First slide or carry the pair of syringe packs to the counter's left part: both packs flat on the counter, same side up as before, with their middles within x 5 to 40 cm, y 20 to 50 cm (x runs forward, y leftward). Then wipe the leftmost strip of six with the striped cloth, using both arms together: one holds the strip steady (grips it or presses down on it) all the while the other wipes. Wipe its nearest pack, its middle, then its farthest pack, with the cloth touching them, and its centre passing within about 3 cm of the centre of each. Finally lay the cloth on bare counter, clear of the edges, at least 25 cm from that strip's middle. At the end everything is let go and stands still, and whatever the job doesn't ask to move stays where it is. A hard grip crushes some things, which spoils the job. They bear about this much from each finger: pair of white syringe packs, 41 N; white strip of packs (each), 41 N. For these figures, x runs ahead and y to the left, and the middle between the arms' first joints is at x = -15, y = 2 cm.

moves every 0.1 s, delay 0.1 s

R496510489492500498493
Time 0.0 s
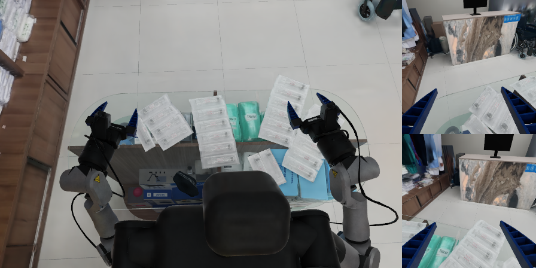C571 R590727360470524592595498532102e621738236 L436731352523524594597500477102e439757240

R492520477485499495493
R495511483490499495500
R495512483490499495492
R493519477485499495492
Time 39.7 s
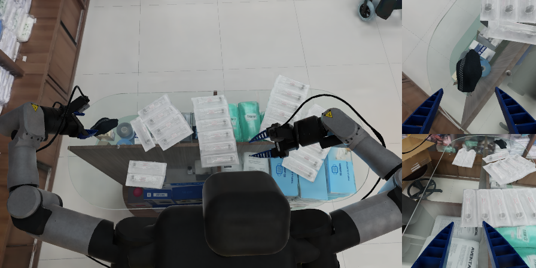C571 R550756322418556486484500599046e635692277 L399761347534589531566500425084e399695266

hold
hold
hold
hold
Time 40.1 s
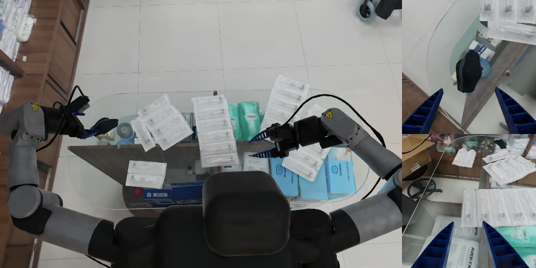C571 R550756322418556486484500599046e635692277 L399761347534589531566500425084e399695266

hold
hold
hold
hold
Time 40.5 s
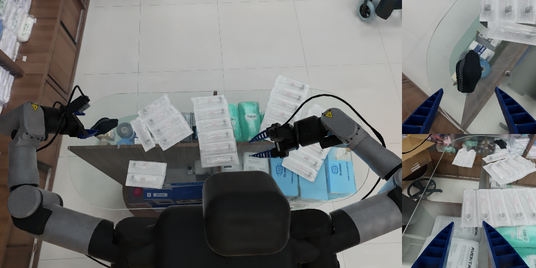C571 R550756322418556486484500599046e635692277 L399761348535589531566500425084e399695266

hold
hold
hold
hold
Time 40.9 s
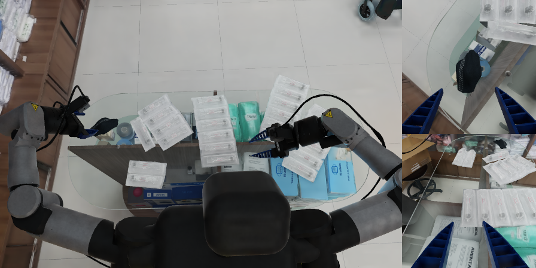C571 R550756322418556486484500599046e635692277 L399761348535589530566500425084e399695266

done
